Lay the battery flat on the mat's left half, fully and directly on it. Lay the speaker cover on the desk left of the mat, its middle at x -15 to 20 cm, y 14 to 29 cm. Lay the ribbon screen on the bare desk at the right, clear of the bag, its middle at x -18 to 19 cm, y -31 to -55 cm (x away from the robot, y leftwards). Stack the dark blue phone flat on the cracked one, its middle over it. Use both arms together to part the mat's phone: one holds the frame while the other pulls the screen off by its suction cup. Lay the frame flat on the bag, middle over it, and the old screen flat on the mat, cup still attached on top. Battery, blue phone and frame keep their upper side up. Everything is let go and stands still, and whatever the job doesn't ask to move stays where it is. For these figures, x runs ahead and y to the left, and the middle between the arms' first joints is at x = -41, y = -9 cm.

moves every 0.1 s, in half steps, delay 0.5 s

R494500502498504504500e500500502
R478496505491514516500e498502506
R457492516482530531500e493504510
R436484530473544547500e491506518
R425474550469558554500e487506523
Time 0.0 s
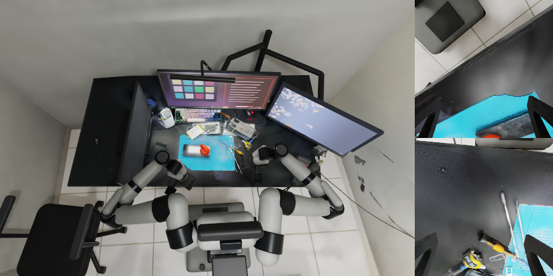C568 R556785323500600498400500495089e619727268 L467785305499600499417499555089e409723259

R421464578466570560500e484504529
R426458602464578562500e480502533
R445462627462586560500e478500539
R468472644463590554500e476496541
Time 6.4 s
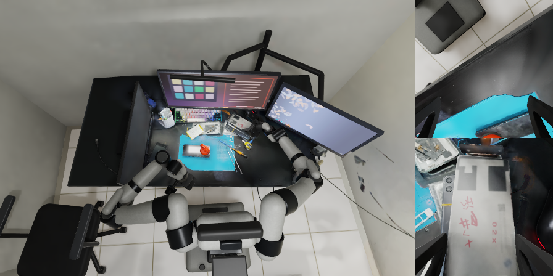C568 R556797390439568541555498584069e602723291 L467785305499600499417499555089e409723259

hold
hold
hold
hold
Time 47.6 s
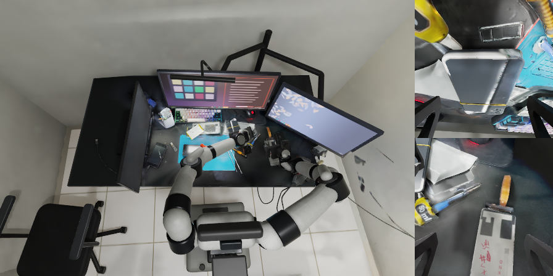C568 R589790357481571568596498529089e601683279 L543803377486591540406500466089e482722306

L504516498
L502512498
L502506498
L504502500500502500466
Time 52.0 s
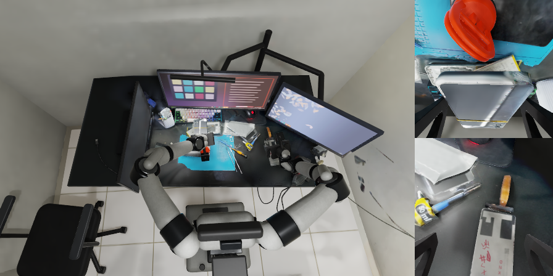C568 R589790357481571568596498529089e601683279 L486782360492590543401499484075e445681290

L500504496
L500504496
L500504498
hold
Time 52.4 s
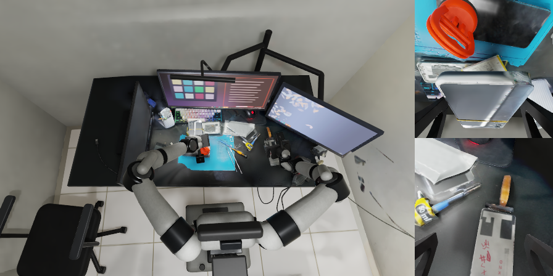C568 R589790357481571568596498529089e601683279 L484780359493590542401500483075e442678286

hold
L490506499e498502498
L464520502502500500490e494504496
L428538502504502500490e488506493
L386550501506502500490e483508487
L360552496508502500490e479510485
L351550481506506502490e477510483
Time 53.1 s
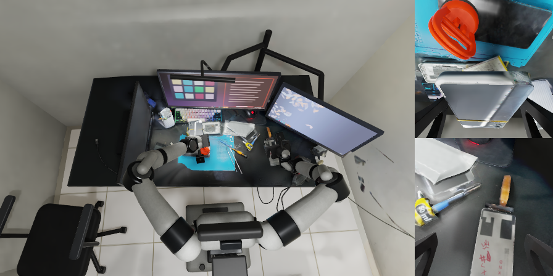C568 R589790357481571568596498529089e601683279 L484780358494590542401500484075e442678286

L350544467504510502490e477510481
L352536455502512502490e477508481
L365528450500514502490e479508481
L387518449498514502490e483506485
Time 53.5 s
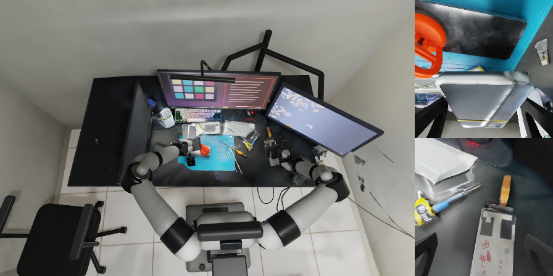C568 R589790357481571568596498529089e601683279 L466790356496590544401502488075e440679284

L414510457498510502490e487504487
L447504473498506500490e496502496
L473502488e508500506
L490500499e515498513
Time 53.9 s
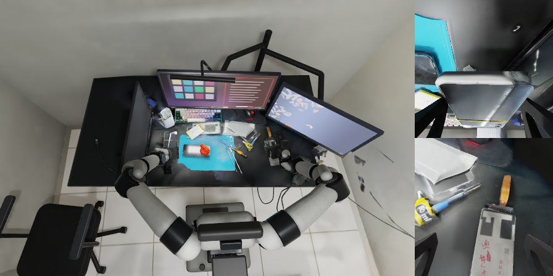C568 R589790357481571568596498529089e601683279 L437799345499590543400500498075e435681280

Le517496515
Le517496515
Le517496515
Le517496515
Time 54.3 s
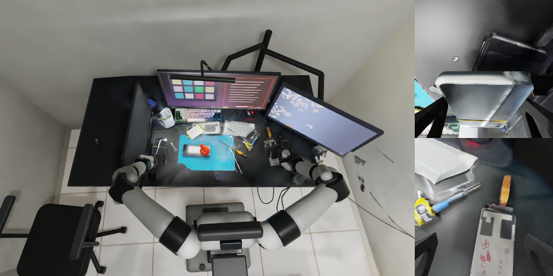C568 R589790357481571568596498529089e601683279 L426800339502591542400501502075e432682277

Le517496515
Le517496515
Le517496515
Le517496515
Le517496515
L500512502
L500524502
L500534498
L502522500e479522491
L502516504e475520485
L492516496
L491526483
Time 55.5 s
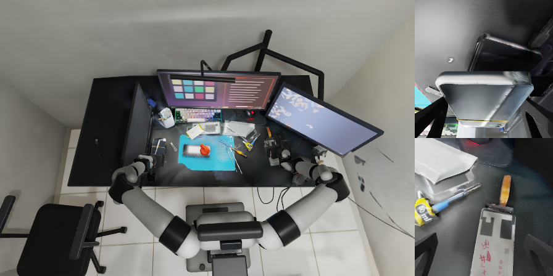C568 R589790357481571568596498529090e601683279 L425802339501591541400500502075e431683277

L497524490
L492510496500500504516e487512489
L496502500502500504516e487506487
L498502496500498500513
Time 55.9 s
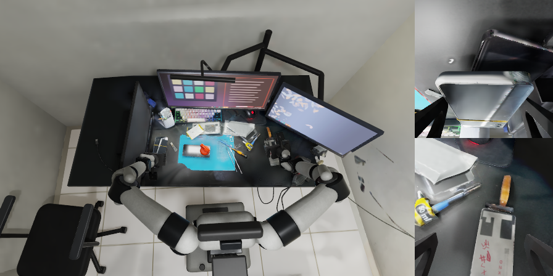C568 R589790357481571568596498529090e601683279 L426805342503590543400501504075e429687277

L499508486
L503508488
L503506490
L503506490
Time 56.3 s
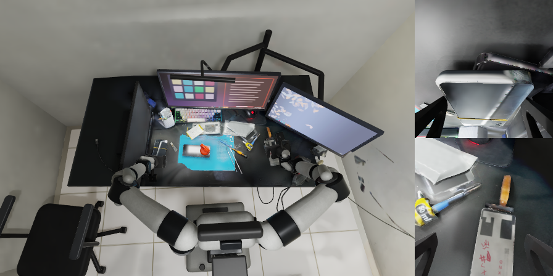C568 R589790357481571568596498529090e601683279 L426807342502590544400500504087e427690277

L502492492
L500480496
L496476502
L496472504e482490471
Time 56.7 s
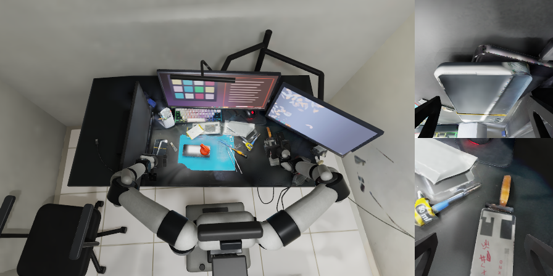C568 R589790357481571568596498529090e601683279 L425807341502590544400500504089e427689276

L500472494e478488463
L497470488
L493478486
L498470496
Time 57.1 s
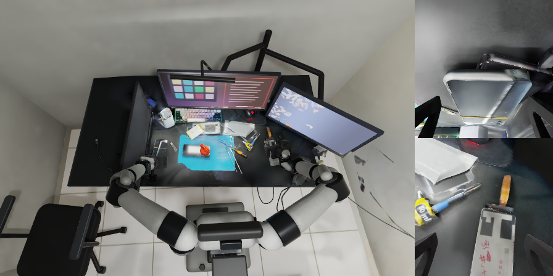C568 R589790357481571568596498529090e601683279 L425805340502591542400500504089e426688274

L500468494
L499470488e486486463
L497470488e484488461
L497470488
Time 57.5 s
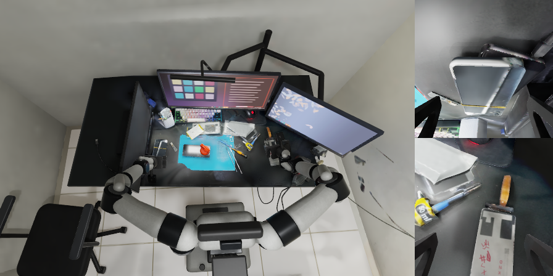C568 R589790357481571568596498529090e601683279 L426801337502591542400501503089e423685269

L497474484
L496474494
L498474496
L499474488
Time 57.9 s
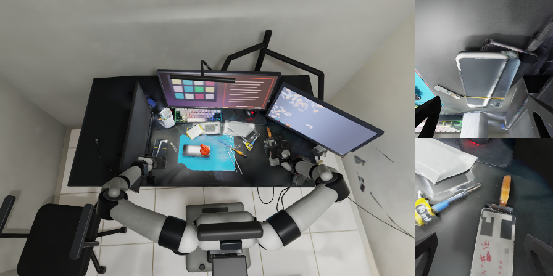C568 R589790357481571568596498529090e601683279 L426795336502590543400501503089e422682264

L499470488e492490463
L497468490e492490461
L497468490
L499474484
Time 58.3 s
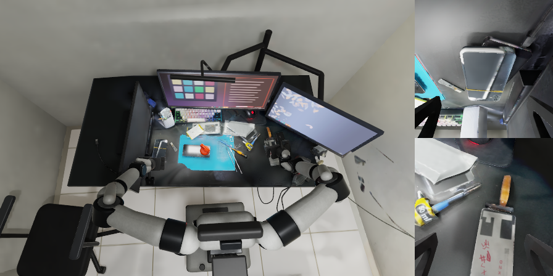C568 R589790357481571568596498529090e601683279 L426792332502591542400501503089e421680258

L499472490
L498480498
L498492500
L500496504
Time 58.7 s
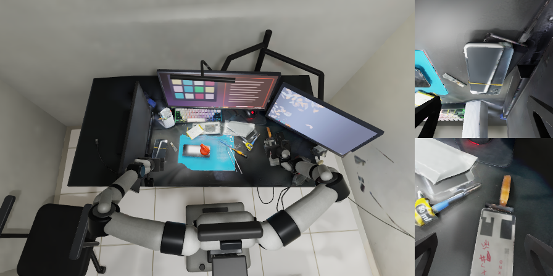C568 R589790357481571568596498529090e601683279 L427787329502591542400501503089e420678252

L500496504
L500496502
L500496504
hold
